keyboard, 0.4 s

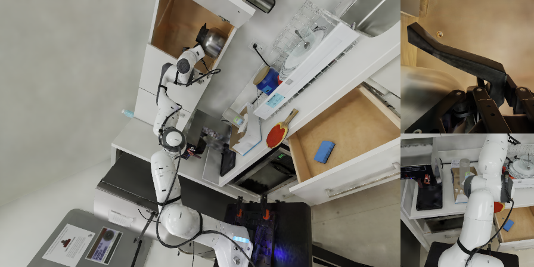R 125 -99 1186, 37 -1 93, -15 -99 5, 27. Camera 544, -30 15 94, 45 89 0

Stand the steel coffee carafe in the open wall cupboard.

> r2 w1 x22
